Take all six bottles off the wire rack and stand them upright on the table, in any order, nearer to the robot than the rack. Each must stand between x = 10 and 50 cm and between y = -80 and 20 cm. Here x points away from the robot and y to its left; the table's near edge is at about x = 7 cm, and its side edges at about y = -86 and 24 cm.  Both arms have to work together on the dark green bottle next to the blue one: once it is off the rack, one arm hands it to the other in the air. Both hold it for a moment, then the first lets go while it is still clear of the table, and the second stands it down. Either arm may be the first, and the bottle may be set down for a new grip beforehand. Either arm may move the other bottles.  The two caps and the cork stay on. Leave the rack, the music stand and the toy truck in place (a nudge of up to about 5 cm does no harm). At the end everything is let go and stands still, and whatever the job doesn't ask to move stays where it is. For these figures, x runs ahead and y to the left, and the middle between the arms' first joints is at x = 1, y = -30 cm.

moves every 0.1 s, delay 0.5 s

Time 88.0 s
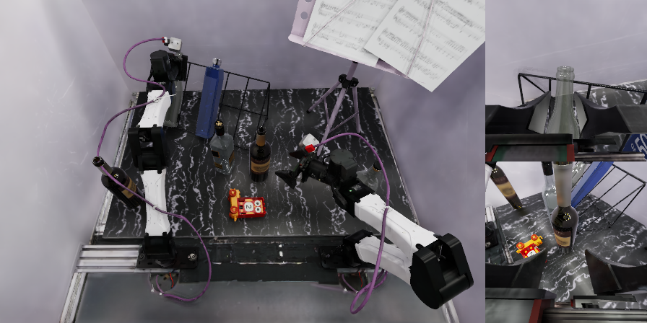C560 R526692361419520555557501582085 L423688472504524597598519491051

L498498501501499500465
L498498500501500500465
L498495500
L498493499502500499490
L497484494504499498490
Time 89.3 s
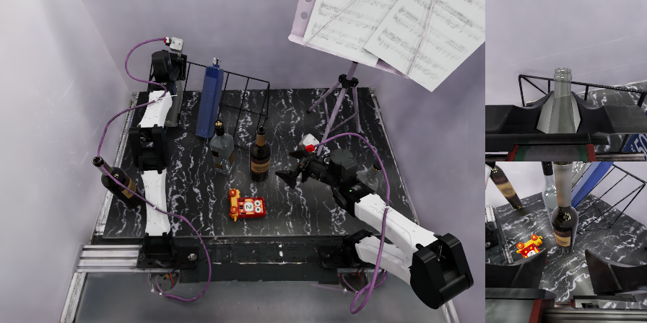C560 R526692361419520555557501582085 L424686471504523597597521492036

L490434469515499494490
L491435472519499495490
L491432469522500495490
L490432465524501495490
L490432465525502495490
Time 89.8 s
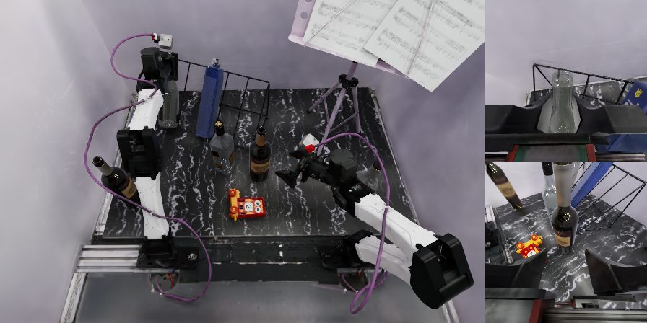C560 R526692361419520555557501582085 L418678459500529596599513497036

L490433462526502495490
L490434460526502496490
L489436455525502497490
L488438452524502497490
L491439462521503499490
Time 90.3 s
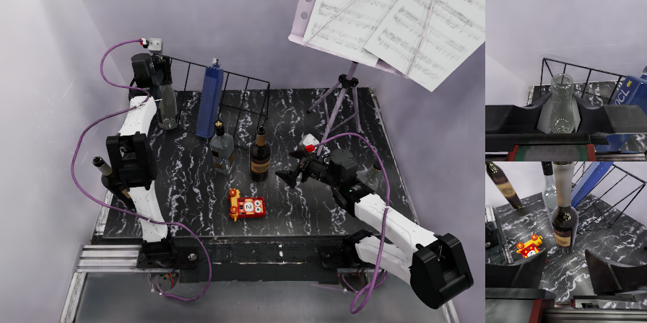C560 R526692361419520555557501582085 L415674449498522597600507500036

L492441460520503499490
L494441458519503500490
L497441454519504500490
L500443450517504501490
L504443449516504501490
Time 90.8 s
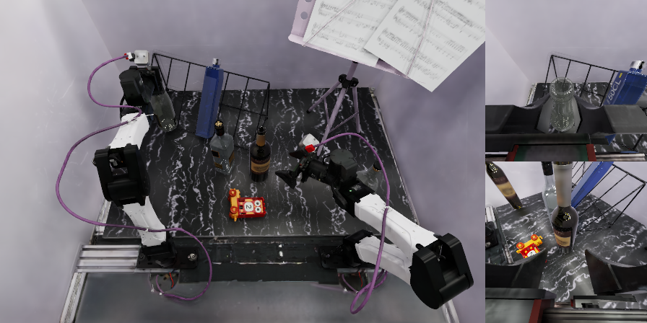C560 R526692361419520555557501582085 L409672435497513599600501503036

L508444447516504501490
L510440461517505502490
L513439462519505503490
L515442461519505503490
L517450454518504503490
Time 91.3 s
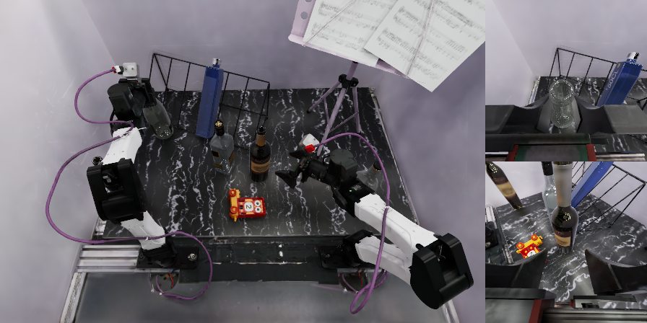C560 R526692361419520555557501582085 L406674421496515599600498504036

L519455451518504503490
L519459453519504503490
L518463457519504503490
L516472467518504503490
L513475477518504503490
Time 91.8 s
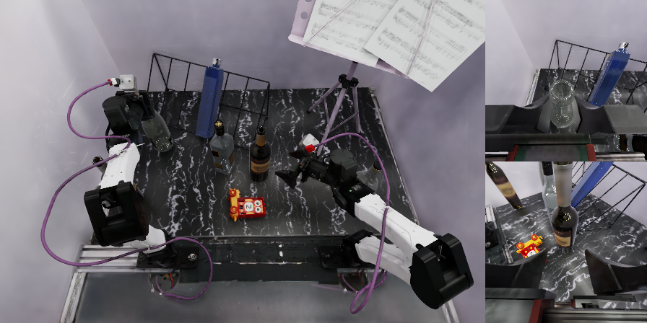C560 R526692361419520555557501582085 L409673407498517599600497502036

L510475486518504503490
L509475490518503503490
L508479492516503502490
L508482492514503501490
L506486494512503501490
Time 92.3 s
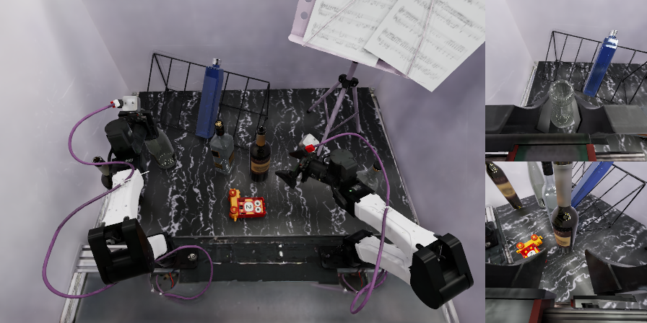C560 R526692361419520555557501582085 L414677391499516599600497502036

L506489495510503501490
L506492496508503501490
L506496495507503500490
L505498495506503500490
L505498495506503500490
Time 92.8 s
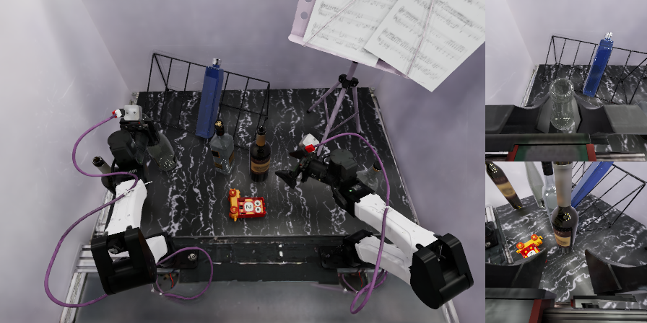C560 R526692361419520555557501582085 L415676389499507600600499501036

L506499496504503500490
L506499496503503500490
L506499496503503500490
L505499496503503500490
L505499496503502500490
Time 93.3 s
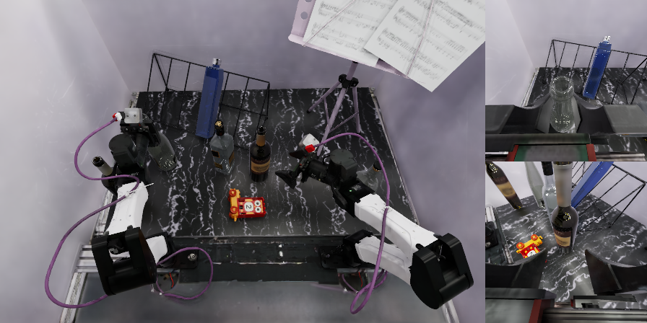C560 R526692361419520555557501582085 L415676389499503600600500501036

L505499496502502500490
L504499497
L502500498
L502500499
L503500499
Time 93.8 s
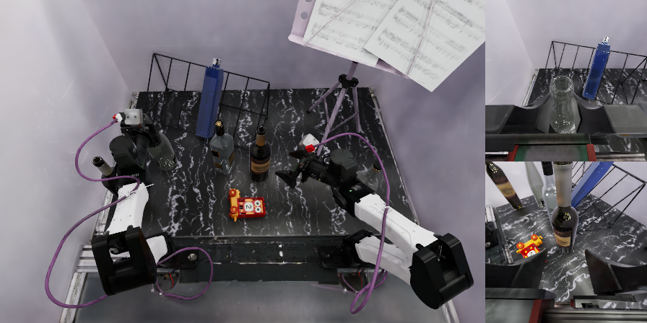C560 R526692361419520555557501582085 L416676389500501600600500500036

hold
hold
hold
hold
L499500500500500499535
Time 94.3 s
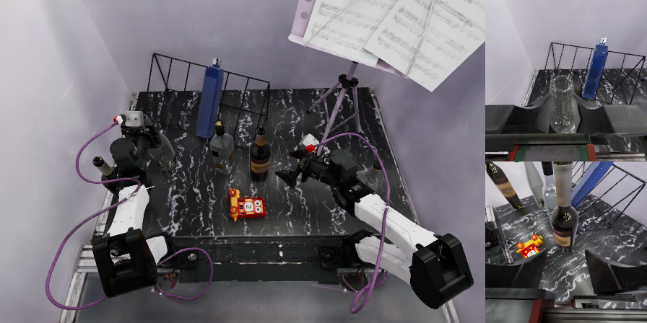C560 R526692361419520555557501582085 L416676388501500600600500499036

L499500500500500499535
L500500500500500499533
L499502501
L498504501
L498504501
L498504501
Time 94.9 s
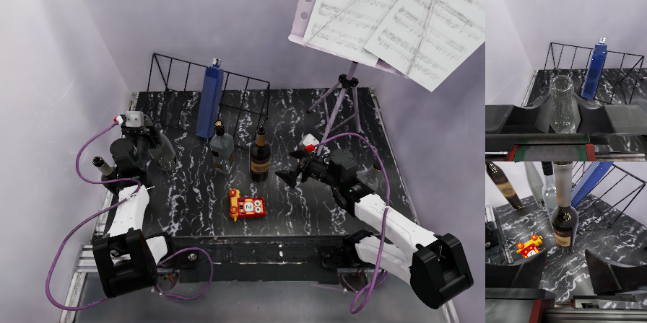C560 R526692361419520555557501582085 L417675388502499600600500498067

L498498500
L498492499
L498474496498500500500
L498456494497500501500
L499432491497502501500
L499424487495503502500
L511439500490505501500
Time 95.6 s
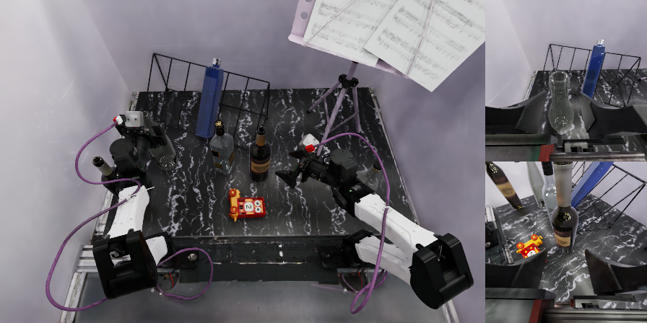C560 R526692361419520555557501582085 L417675387502500600600499498069

L523458514485506501500
L532488528482506501500
L533509534481505501500
L525523535482501502500
L513516522487498503500
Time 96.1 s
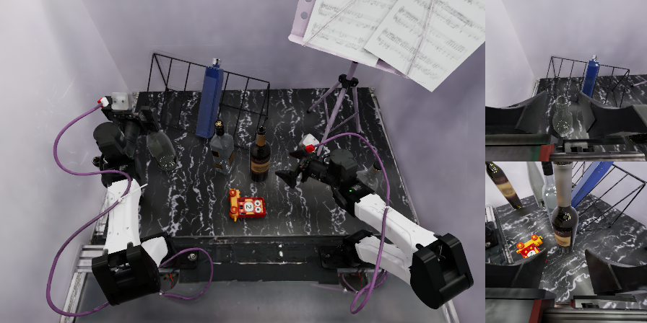C560 R526692361419520555557501582085 L416647386503496600600501497069

L512508522492499504507
L513508523494500505507
L518511530494501505505
L514512525494501505500
L513515525494501505507
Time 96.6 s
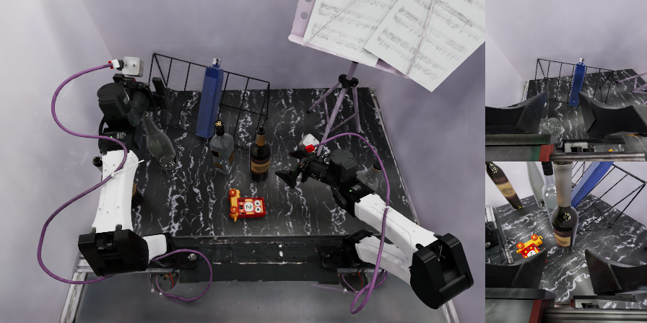C560 R526692361419520555557501582085 L431645399515513598599498485069

L513513525495501505507
L518514530495502505505
L515512524496502505500
L514515524495502505500
L513516524495502505500
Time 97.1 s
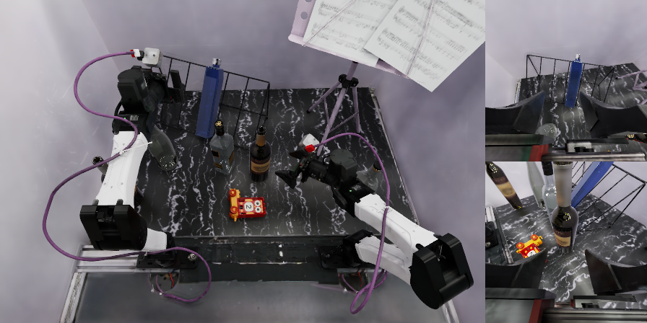C560 R526692361419520555557501582085 L437652408518522596598498482078

L517516529495503505500
L514514523496503504500
L514519522495503504500
L514519523495503505500
L519519529496504505500
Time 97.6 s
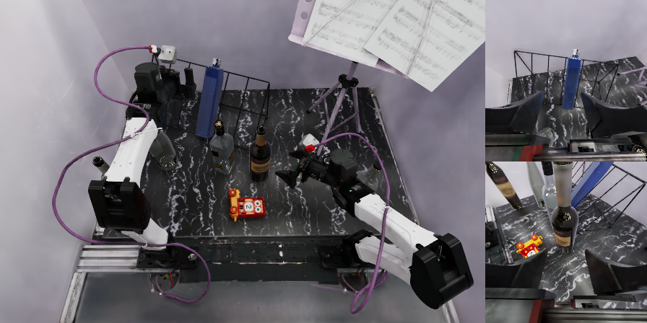C560 R526692361419520555557501582085 L444659419521529593598498479082

L516516523497503504500
L515518520496503504500
L511515517497502504500
L511509519498502504500
L511510516498502504500
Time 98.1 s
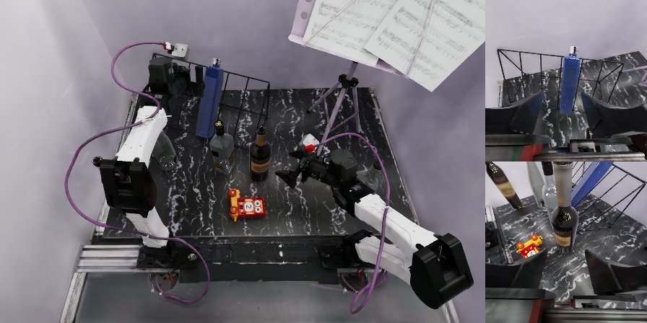C560 R526692361419520555557501582085 L451669430525536590596498474082

L510509513498502504500
L508507510498502504500
L506504508499502504500
L505503507500502504500
L505504507500501504500
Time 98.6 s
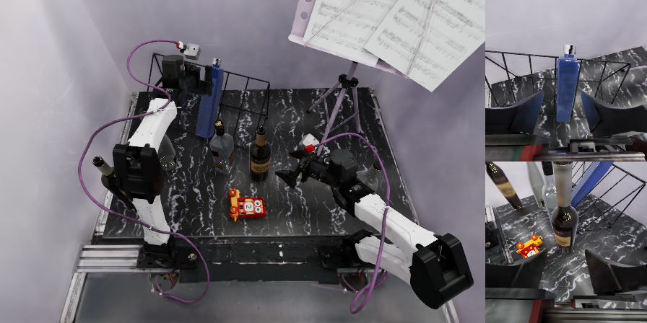C560 R526692361419520555557501582085 L455676436527540588596497472082

L506504507500501504500
L507503508500502504500
L505501507500501503500
L503498505500501503500
L502498502500501503500
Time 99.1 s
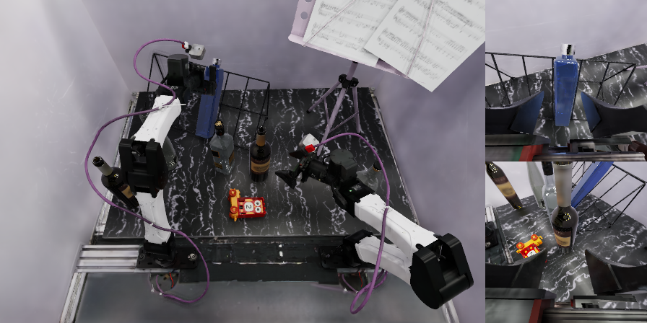C560 R526692361419520555557501582085 L457679439528542586596497471082

L502497501500501503500
L502498501500501503500
L502498501500501503500
L502498501501501503500
hold
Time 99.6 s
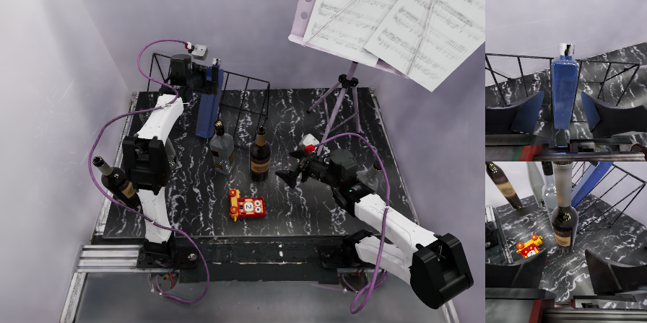C560 R526692361419520555557501582085 L458681441529543586595497470082

hold
L499501500
L498501500
hold
hold
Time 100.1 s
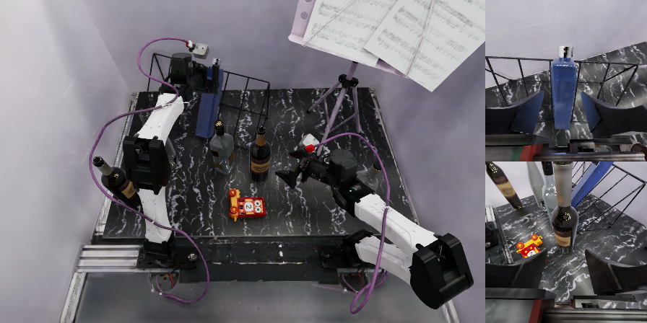C560 R526692361419520555557501582085 L459680441529542586595499468082

hold
L500502503
L501503506
L504507513
L507509519
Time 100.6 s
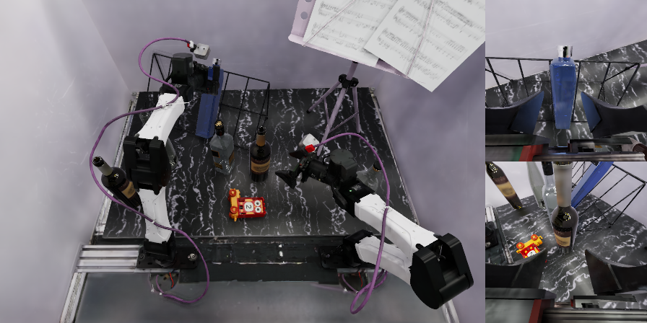C560 R526692361419520555557501582085 L459680441528543586595500469082

L509510522
L511510522
L510509520500499500500
L509507518
L506505515
L505504512
L503503508
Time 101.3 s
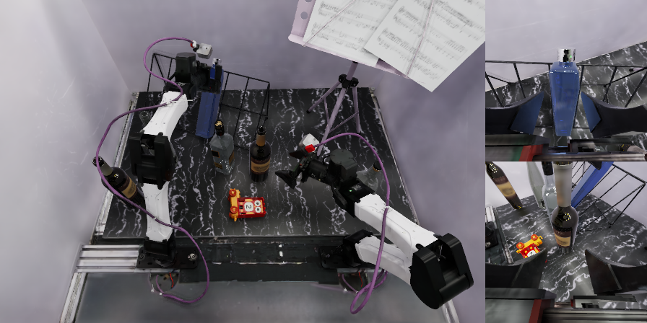C560 R526692361419520555557501582085 L461685448528543586595501469082

L503502504
L503500501
L503498500
L503497500
L502497501
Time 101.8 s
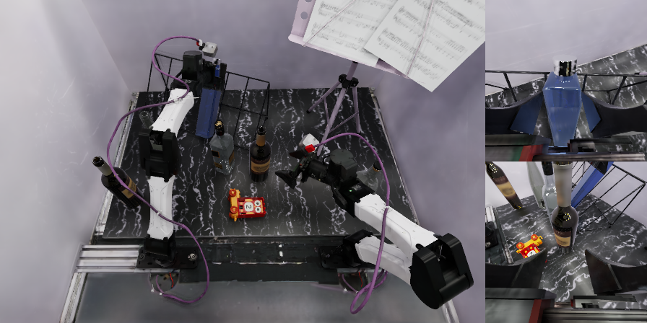C560 R526692361419520555557501582085 L463689455527543586595501469082

L503497500500500498460
L502497500500500498460
L502499500500500499460
L501500500500500499460
L501500500500500499460
L501500500500500499460
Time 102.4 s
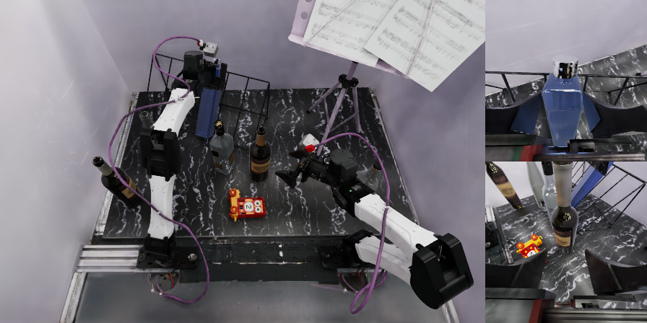C560 R526692361419520555557501582085 L463689455527543586595502469071

L501496501501500498490
L502492503503500498490
L501484502506500497490
L500476501510500496490
L499467497514500494490
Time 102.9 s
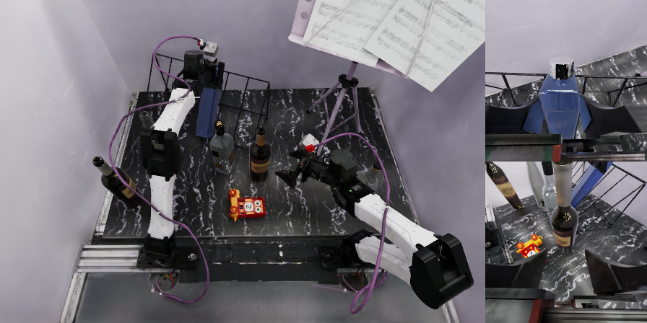C560 R526692361419520555557501582085 L463689455527543586595502469061

L497458491517500493490
L495450484519500493490
L493443479520500492490
L493438475521500492490
L491435473523501491490
L489434471525501491490
L487432469526501491490
L484432467527500491490
